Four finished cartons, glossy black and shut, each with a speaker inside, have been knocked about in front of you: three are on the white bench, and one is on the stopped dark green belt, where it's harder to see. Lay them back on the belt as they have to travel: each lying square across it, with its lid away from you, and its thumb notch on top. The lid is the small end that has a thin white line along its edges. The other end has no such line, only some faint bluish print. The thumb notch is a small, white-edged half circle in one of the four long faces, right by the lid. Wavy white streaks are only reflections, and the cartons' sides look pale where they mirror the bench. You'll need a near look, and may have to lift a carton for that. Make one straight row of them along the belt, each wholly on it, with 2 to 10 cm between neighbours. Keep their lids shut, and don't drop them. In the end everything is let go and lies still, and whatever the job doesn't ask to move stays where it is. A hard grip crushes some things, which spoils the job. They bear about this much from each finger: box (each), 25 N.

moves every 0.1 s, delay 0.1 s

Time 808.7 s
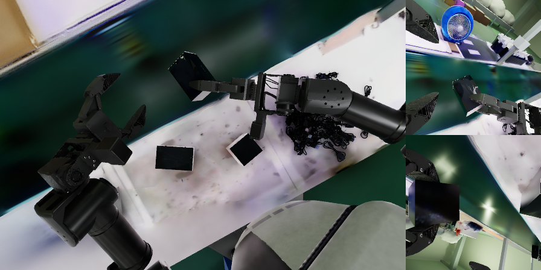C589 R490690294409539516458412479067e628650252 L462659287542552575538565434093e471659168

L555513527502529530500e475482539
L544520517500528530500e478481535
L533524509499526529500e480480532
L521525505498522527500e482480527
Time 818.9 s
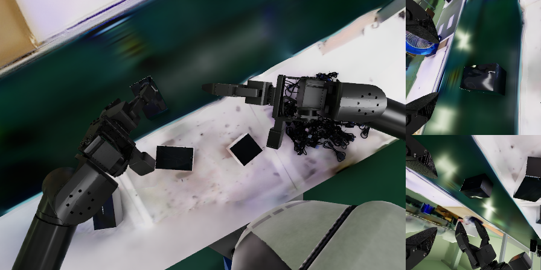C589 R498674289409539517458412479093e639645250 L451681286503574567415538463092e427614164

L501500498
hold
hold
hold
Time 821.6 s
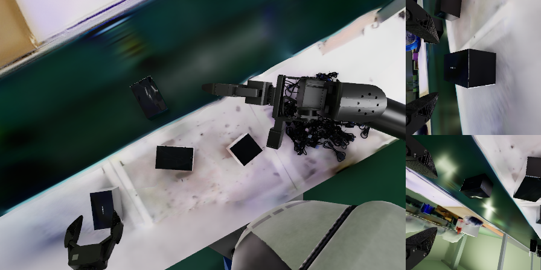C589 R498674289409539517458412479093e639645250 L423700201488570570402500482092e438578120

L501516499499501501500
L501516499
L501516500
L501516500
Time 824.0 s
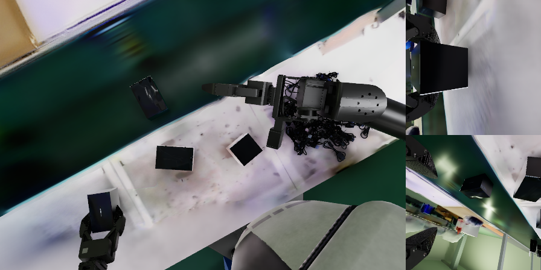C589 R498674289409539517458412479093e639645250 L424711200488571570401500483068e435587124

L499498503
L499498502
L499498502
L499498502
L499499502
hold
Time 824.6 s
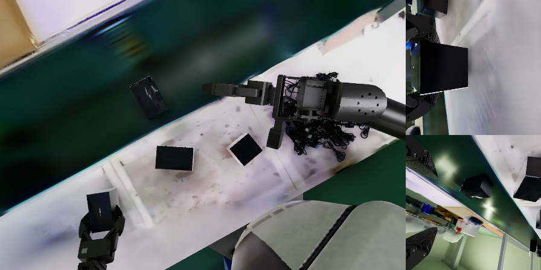C589 R498674289409539517458412479093e639645250 L424710200488570570401500483068e435587124

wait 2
L503498508502502500500e499502501
L513492529507508499500e497510504
L528481557515516498500e495520510
L544469578522524497500e492529517
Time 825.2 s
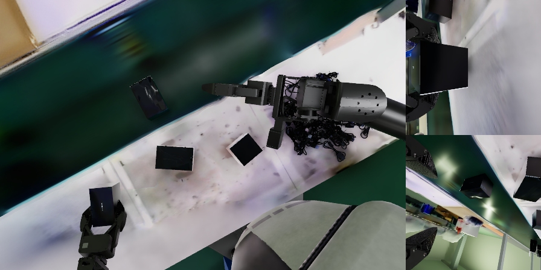C589 R498674289409539517458412479093e639645250 L428708209495565576400502492068e434590125

L559457587525532497500e490533526
L571445586528539500500e488534536
L579436575530544504500e487531546
L584437554529549508500e487522557
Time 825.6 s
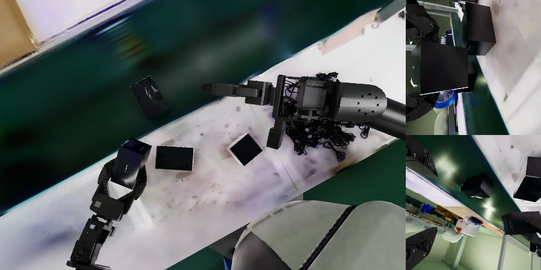C589 R498674289409539517458412479093e639645250 L454688242539534586409497542068e430602137

L580445532526552513500e488512564
L567458512523552518500e491502566
L549472498521550522500e495492565
L528486491517546524500e499484561
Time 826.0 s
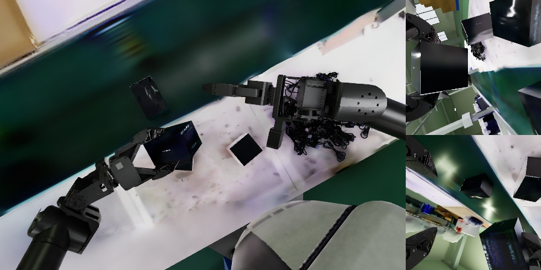C589 R498674289409539517458412479093e639645250 L486668252587524544468460586068e425606161

L509496490514539525500e502479553
L495500493511532524500e504477542
L489501496507523519500e504481531
L492500500504513511500e503488518
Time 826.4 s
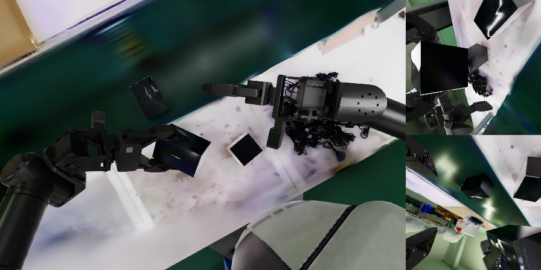C589 R498674289409539517458412479093e639645250 L489667247586551501531445578068e425599180

L496501501502504504500e502495507
hold
hold
hold
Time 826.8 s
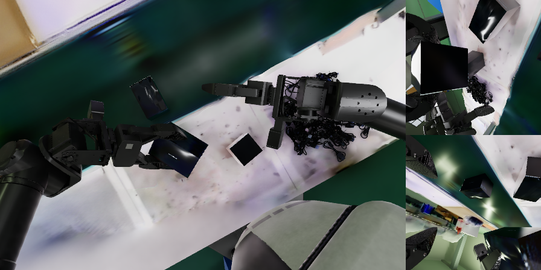C589 R498674289409539517458412479093e639645250 L487667247582557497541446573068e425596184

hold
R494489476501492500500e500498504
R487465421505476499500e499496510
R491449382509465498500e499494514
R501457401509470499500e498495512
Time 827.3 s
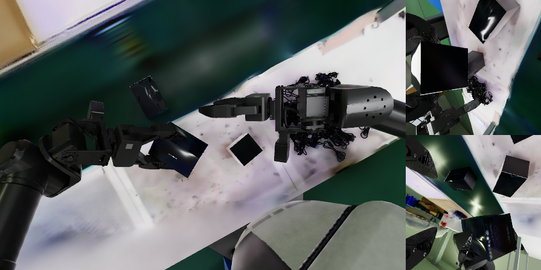C589 R496666267409541498462414466093e639644252 L487667247582557497540446574068e425596184

R504480458505487501500e499497506
R501495493
hold
hold
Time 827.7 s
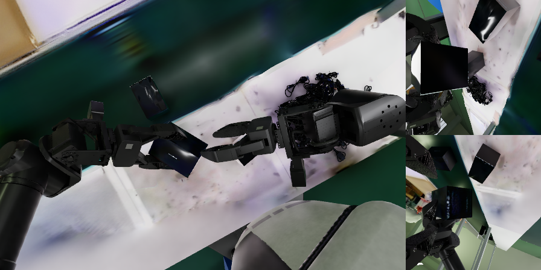C589 R497658249410541483470416454093e638643255 L487667247582557497540445574068e425596184

hold
R495503499 L506497500
R489506498501499499500 L511495501
R487507497 L514493501
R492503499 L508496501
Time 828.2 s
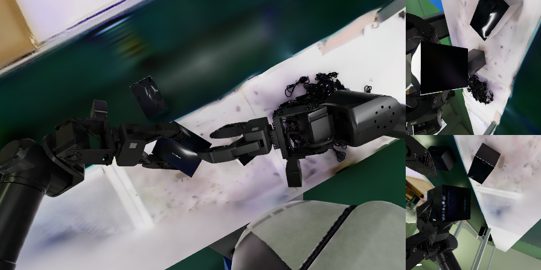C589 R495659249411542483470417454093e636645255 L490666248582557497540446574068e425595184

R492503498500500500495 L508496500
R488505498500500500495 L511495501
R486506497500500500490 L513493501
R492504499500500500490 L508496501
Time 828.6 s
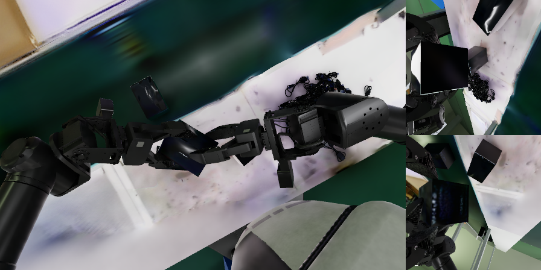C589 R491661248411542483470417454089e632647254 L494664248582557497540446574068e425594184

R495502499500500500490 L505498501
R496502500500500500490 L504498501
R497501499500500500490 L503498500
R499500500500500500490 L502498500
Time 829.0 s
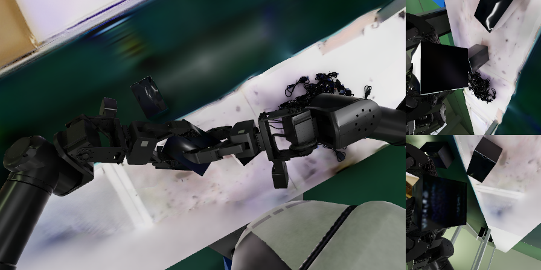C589 R489662248411542484470417454076e629649254 L496663249582557497540446574068e425593184

R499500500500499500490
R499500500500499500490
R500500500500500500495
R500500500500500500495 L502499499
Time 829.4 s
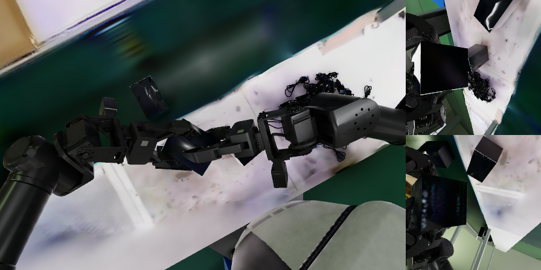C589 R488662248411542483470417453072e629649254 L496663249582557497540446574068e425593184

R500500500500500500495 L502499499
R500500500500500500505
L501499500500501500526
L500498500500501500526
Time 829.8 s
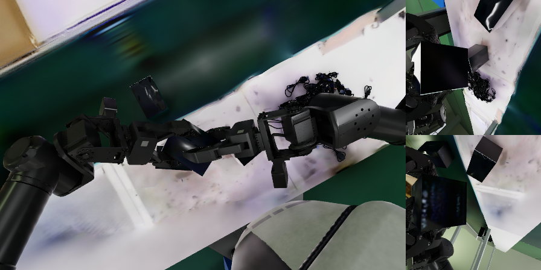C589 R488662248411542483470417453072e629649254 L496663249582557497540446574069e425593184

R505503500 L494497501500500500521
R509506499 L487496501499500501509
R511507499 L484496502
R511505499 L485498501
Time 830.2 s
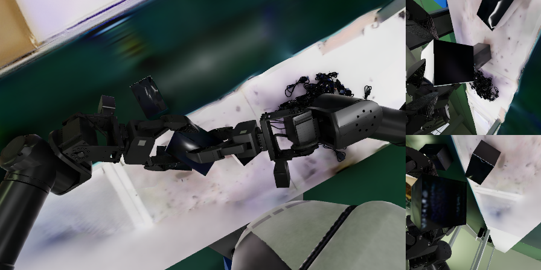C589 R491664247411542483470417453072e632648253 L495660249583556496541445573093e425592184

R510504500 L486499501
R508504500 L486499501
R507504500 L487499501
R507503500 L488499501
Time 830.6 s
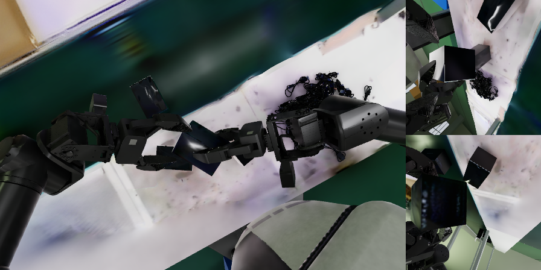C589 R495667247411542483470417453072e636646252 L492657249583556496541445573093e425592184

R506502500 L489500501
R505501500 L490501500
R504495500 L492496500
R503489501 L492491500
